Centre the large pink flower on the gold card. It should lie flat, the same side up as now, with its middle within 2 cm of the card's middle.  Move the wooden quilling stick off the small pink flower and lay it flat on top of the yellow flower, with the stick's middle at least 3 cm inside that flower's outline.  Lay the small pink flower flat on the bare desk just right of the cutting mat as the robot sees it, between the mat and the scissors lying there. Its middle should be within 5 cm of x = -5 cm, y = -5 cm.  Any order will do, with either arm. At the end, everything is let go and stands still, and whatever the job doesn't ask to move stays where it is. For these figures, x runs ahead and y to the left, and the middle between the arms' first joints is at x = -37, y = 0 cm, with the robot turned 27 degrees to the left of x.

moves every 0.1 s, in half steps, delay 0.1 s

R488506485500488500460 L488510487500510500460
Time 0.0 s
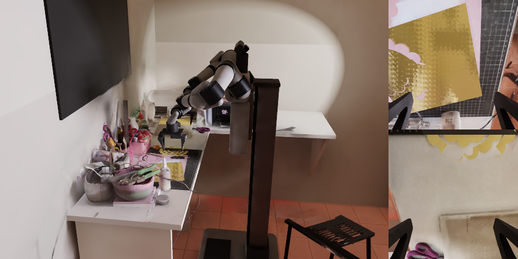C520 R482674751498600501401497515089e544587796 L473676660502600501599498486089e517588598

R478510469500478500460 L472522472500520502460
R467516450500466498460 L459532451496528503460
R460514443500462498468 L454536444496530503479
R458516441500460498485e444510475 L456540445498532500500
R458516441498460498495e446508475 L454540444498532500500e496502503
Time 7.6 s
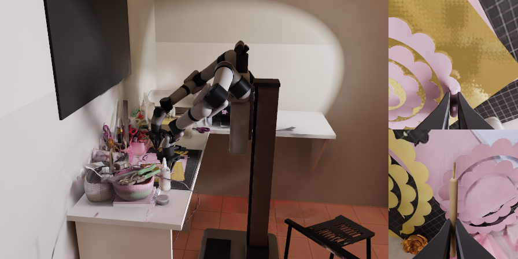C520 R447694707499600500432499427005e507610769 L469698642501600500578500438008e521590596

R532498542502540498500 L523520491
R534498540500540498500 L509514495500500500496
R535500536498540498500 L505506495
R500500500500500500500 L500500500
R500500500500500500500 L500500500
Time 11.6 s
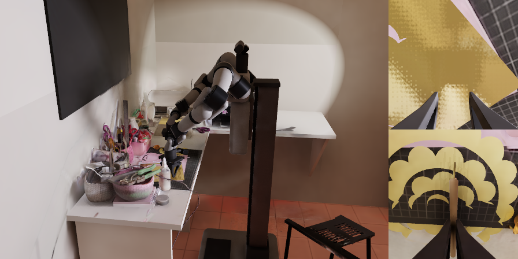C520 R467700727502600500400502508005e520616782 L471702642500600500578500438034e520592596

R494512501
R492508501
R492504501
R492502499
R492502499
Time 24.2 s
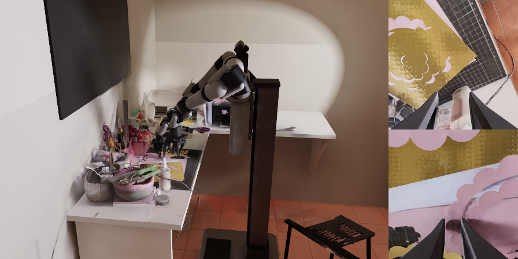C520 R456702694501600500400501509016e503624754 L477674641501600500578500438034e537572595

R500500500500500500494
R500500500500500500495
R500500500500500500495
R500500500500500500495
R500500500500500500495
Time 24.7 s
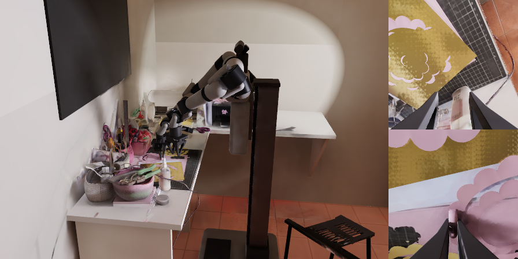C520 R456702694501600500400501509008e503624754 L477674641501600500578500438034e537572595

R500500500500500500505
hold
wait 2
R502478502500498500500
R505456503500496500500
R511434505500490500500
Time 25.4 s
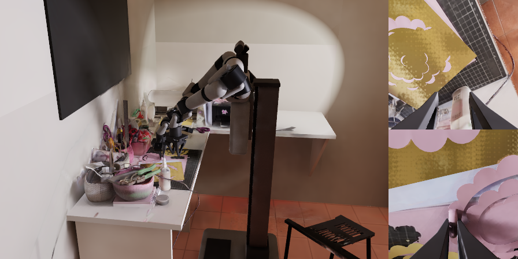C520 R455702693501600500400501509008e503624754 L477674641501600500578500438034e537572595

R518430516502488498500
R533430522501482496500
R540430525502478498500
R556450529502476498500
R565470532503474495500
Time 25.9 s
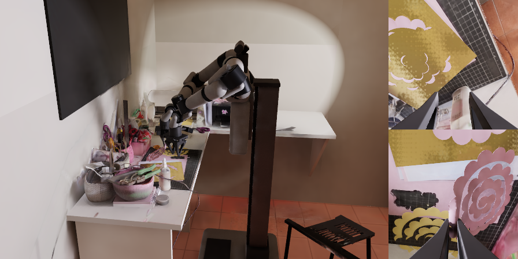C520 R461683694498600499400498492008e503610763 L477674641501600500578500438034e537572595

R554488529503482495500
R554494529501484496500
R565496530500480498500
R561500530502480498500
R553500537502480500500
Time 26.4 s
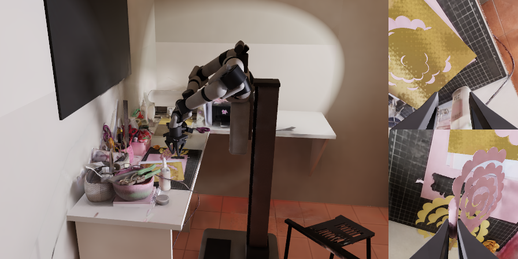C520 R477680700502600500404502473008e509603772 L477674641501600500578500438034e537572595

R552496539500476502500
R545496536500480502500
R538498543502476502500
R541496547502468502500e549436534
R542496559502464500500e561426534
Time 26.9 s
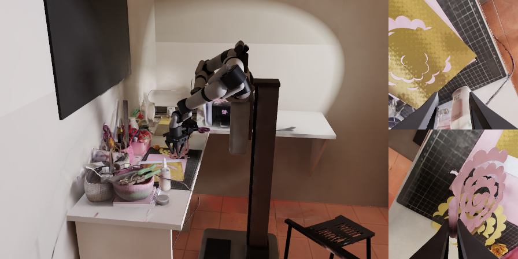C520 R489681707501600500412501452008e518595781 L477674641501600500578500438034e537572595

R533494564500466502500
R528494571500466502500
R528496573502464502500
R516494576502466502500
R511496581502468502500
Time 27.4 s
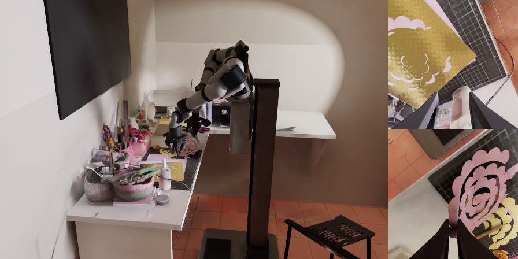C520 R498681720501600500432501427008e533582788 L477674641501600500578500438034e537572595

R501498566502482502500e547458502
R503500564502482502500e538464499
R501500566500472502500
R499500553500480502500
R498512559502494502500
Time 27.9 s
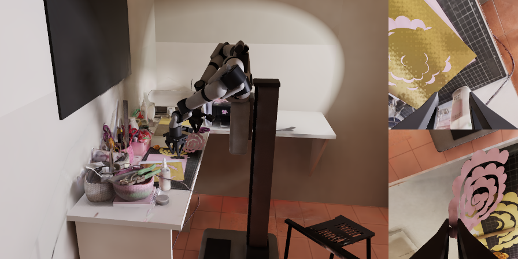C520 R501681735501600500454500411008e544573789 L477674641501600500578500438034e537572595

R500518561500494502500
R503522566502496500500
R500528563502498500500
R502538556500496500500
R507536550
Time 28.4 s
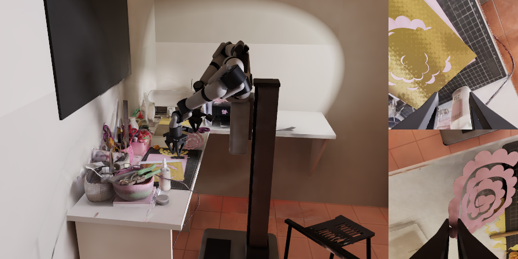C520 R500686750499600501461501408008e548572790 L477674641501600500578500438034e537572595

R508538543
R505540540
R504542542
R505534525
R504528518
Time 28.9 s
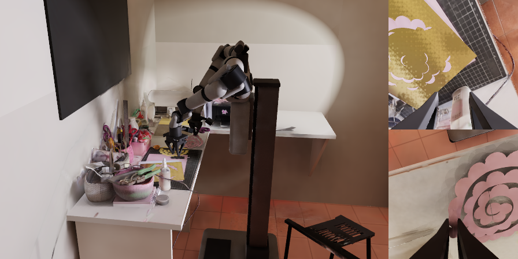C520 R501695761499600502461501408008e546576791 L477674641501600500578500438034e537572595

R504522516
R504518514
R501512508
R501510506
R501510508
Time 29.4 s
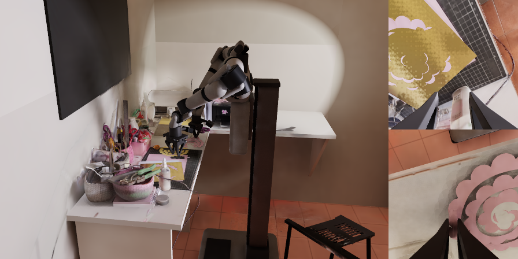C520 R501699763500600501461501408008e544578792 L477674641501600500578500438034e537572595

R501512508
R501512508
R501512506
R501510506
R501506504
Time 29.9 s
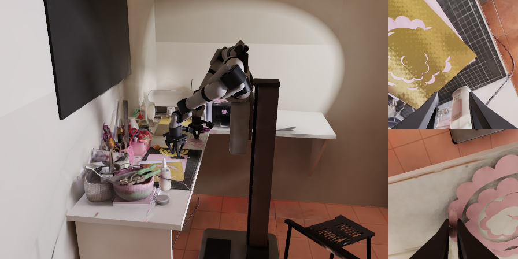C520 R502702765500600501461501408008e544580792 L477674641501600500578500438034e537572595

R498502502
R498502502
R498502502
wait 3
R498500502500500500527
R500500500500500500527
R500500500500500500519
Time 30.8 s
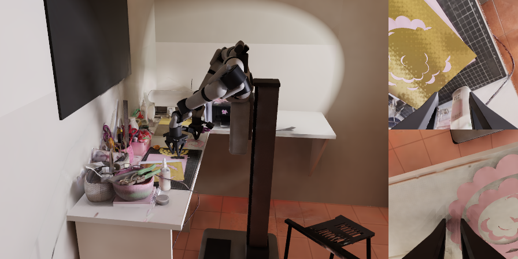C520 R502703765500600501461501408023e543580792 L477674641501600500578500438034e537572595

hold
hold
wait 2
R500476500
R500450500
R494424503
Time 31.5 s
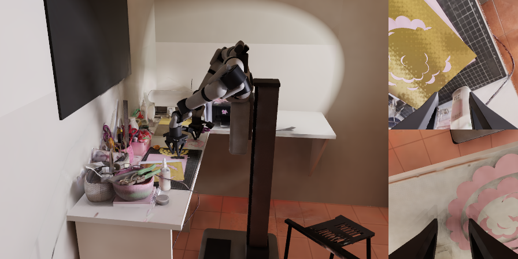C520 R502702765500600501461501408033e543580792 L477674641501600500578500438034e537572595

R491414509
R485410510
R481408509
R485424508
R491440507
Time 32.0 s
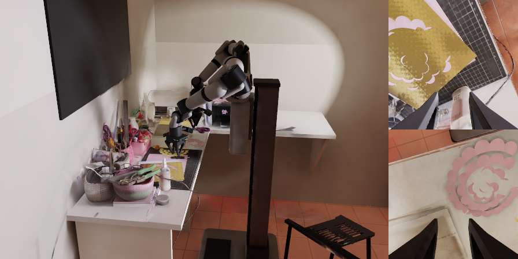C520 R498681765500600501462501408033e553570790 L477674641501600500578500438034e537572595

R499470506
R501488504
R504496501
R504498501
R506498501
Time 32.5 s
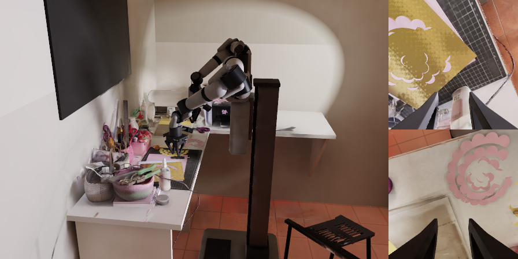C520 R497675766500600501461501408033e556567789 L477674641501600500578500438034e537572595

R504498501
hold
hold
hold
hold
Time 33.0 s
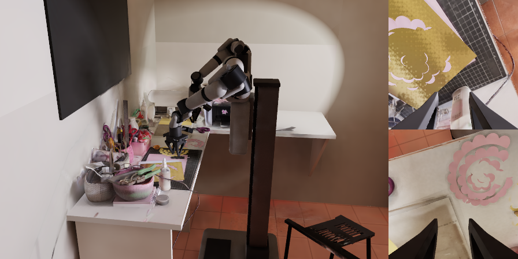C520 R498675766500600501461501408033e557567789 L477674641501600500578500438034e537572595

hold
hold
hold
hold
hold
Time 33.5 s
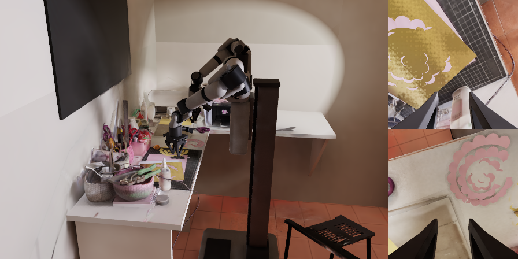C520 R498675766500600501461501408034e557567789 L477674641501600500578500438034e537572595

hold
hold
hold
hold
hold
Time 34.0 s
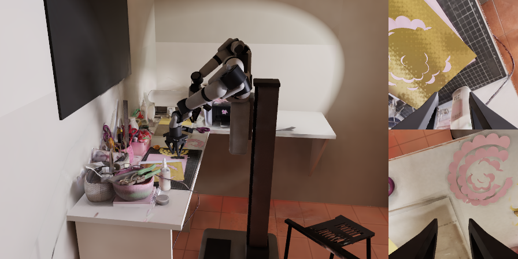C520 R498675766500600501461501408034e557567789 L477674641501600500578500438034e537572595

done
